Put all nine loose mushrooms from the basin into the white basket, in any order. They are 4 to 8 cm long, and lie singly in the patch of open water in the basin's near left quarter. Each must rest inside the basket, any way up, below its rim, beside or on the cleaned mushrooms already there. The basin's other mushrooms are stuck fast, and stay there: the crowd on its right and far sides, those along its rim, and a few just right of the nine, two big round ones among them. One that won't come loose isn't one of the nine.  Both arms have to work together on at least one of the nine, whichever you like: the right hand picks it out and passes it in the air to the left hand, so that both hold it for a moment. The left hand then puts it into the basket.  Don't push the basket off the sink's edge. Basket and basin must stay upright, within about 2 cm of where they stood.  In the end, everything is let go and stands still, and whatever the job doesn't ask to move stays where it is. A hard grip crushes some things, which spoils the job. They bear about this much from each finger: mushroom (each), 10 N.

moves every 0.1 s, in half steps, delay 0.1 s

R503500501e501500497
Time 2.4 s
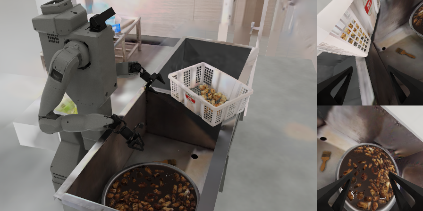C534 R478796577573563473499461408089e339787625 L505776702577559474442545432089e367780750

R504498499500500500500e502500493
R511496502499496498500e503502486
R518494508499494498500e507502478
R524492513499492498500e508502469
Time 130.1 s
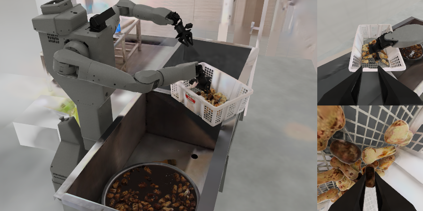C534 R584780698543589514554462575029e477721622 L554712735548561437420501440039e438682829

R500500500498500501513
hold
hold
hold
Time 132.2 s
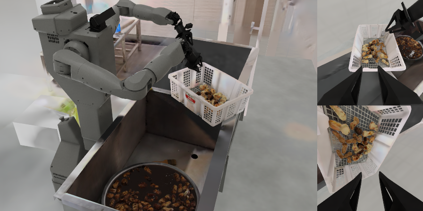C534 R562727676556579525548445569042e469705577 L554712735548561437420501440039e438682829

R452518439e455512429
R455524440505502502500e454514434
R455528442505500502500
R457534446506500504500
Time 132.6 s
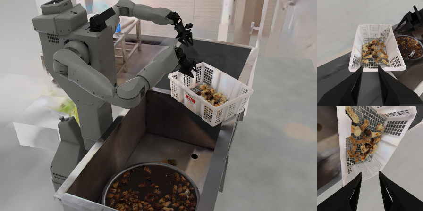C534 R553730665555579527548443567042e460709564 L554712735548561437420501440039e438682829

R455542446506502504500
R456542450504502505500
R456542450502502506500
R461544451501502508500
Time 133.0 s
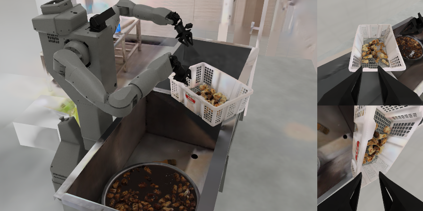C534 R544738656553580529550443565042e451714555 L554712735548561437420501440039e438682829

R459548451501502508500
R457552454499502509500
R457552454497502510500
R460552455495502510500
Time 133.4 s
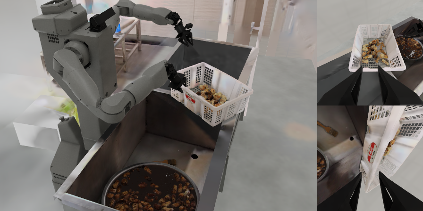C534 R536748647549583528554446565042e443717548 L554712735548561437420501440039e438682829

R461550457495502510500
R461550457495502510500
R461552457496502512500
R461554457496502512500
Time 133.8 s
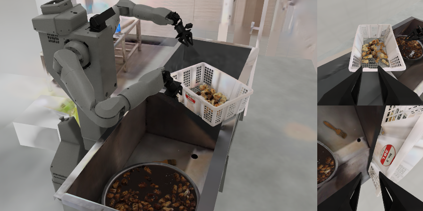C534 R529758639543587525557452566042e436719543 L554712735548561437420501440039e438682829

R461554457495502510500
R461556459495502510500
R461556459495502510500
R463554458493502511500
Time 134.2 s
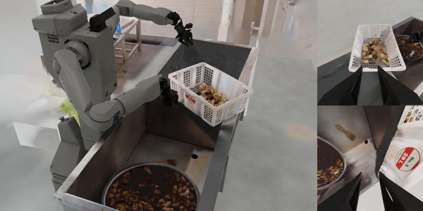C534 R522768632537590522561458567042e430721539 L554712735548561437420501440039e438682829

R463554458493502511500
R467554461495502510500
R465556462495502510500
R464558460495502510500
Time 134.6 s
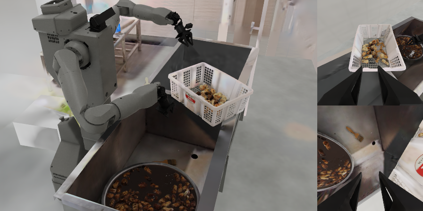C534 R515779625531593518565466568042e424723536 L554712735548561437420501440039e438682829

R464558460495502510500
R466558459495502510500
R467558461495502510500
R468558460493504511500
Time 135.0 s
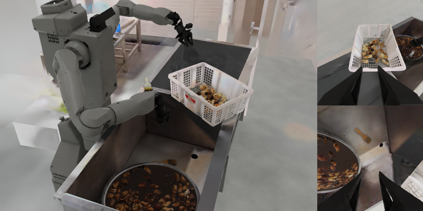C534 R508791618524596515567473569042e418725535 L554712735548561437420501440039e438682829

R468558460493504511500
R469558462495502508500
R467560463495502510500
R467562461495504510500e470528500
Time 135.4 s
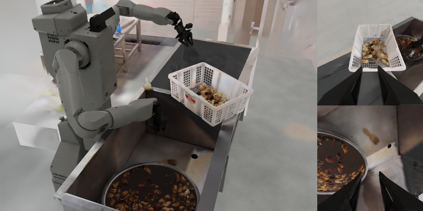C534 R502803611517598510570481569042e414727534 L554712735548561437420501440039e438682829

R470560464495504510500e471532502
R465564468495502510500
R464566466493502511500
R468564465493502511500
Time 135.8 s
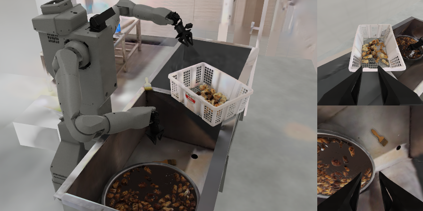C534 R496815605511599507572487568042e410732534 L554712735548561437420501440039e438682829

R472560465495502510500
R473562467495504510500e477532508
R471564468495504508500e476536511
R467570474497502510500
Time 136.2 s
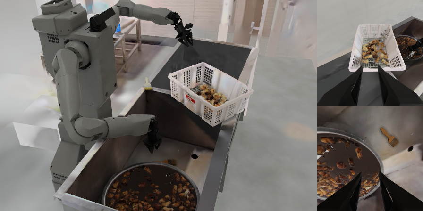C534 R492826598506600503574494567042e407736535 L554712735548561437420501440039e438682829

R466572476497500510500
R486540484
R490532491
R493534492500500500500e487524511
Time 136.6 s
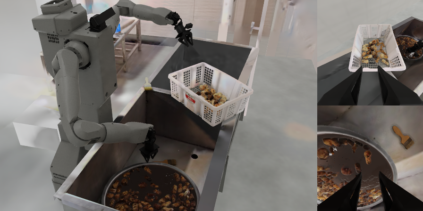C534 R486837594501600501574499567042e404740537 L554712735548561437420501440039e438682829

R491538488e486528514
R483534495500502504500
R485528499
R496522501
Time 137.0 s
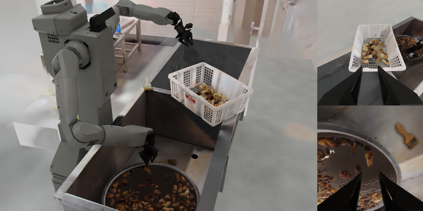C534 R484844592499600500574500567042e402743538 L554712735548561437420501440039e438682829

R499518498
R499516498
R499514498
R497516499
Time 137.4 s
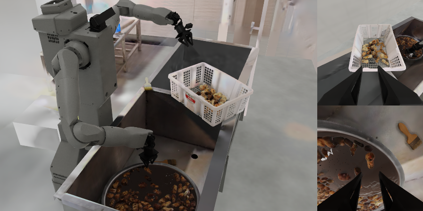C534 R485846591500600500575500567042e402744539 L554712735548561437420501440039e438682829

R497516499e495516508
R498514501e493514509
R495510504
R497504503
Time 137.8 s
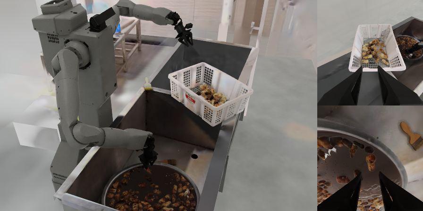C534 R484849591500600500575500567042e401746540 L554712735548561437420501440039e438682829

hold
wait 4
R501506504
R502516506500498500500
R502528506500496500500
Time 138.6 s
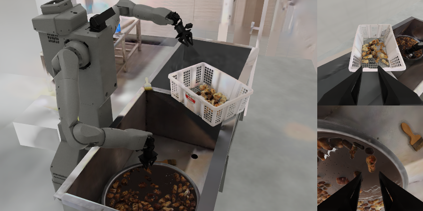C534 R485850591500600500574500567042e402747540 L554712735548561437420501440039e438682829

R498534505500494500500
R493534505
R493528505
R499522503
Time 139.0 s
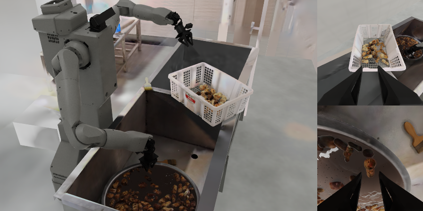C534 R485856592500600500572500569042e403749542 L554712735548561437420501440039e438682829

R498518501500498500500
R496518501
R494518502
R496518501e495516510
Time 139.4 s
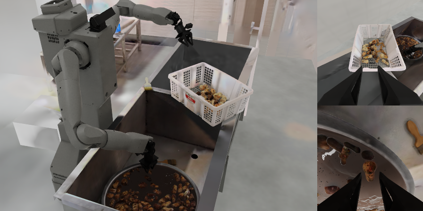C534 R485859592500600500572500569042e403750544 L554712735548561437420501440039e438682829

R496516501e495516510
R495510504
R496504501
hold
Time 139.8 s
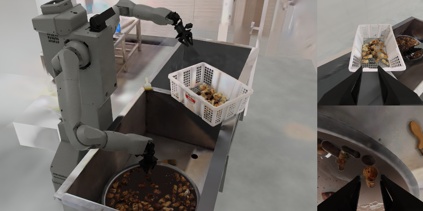C534 R484861592500600500572500570042e403752545 L554712735548561437420501440039e438682829

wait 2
R500500500500500500495
R500500500500500500495
R500500500500500500492
R500500500500500500492
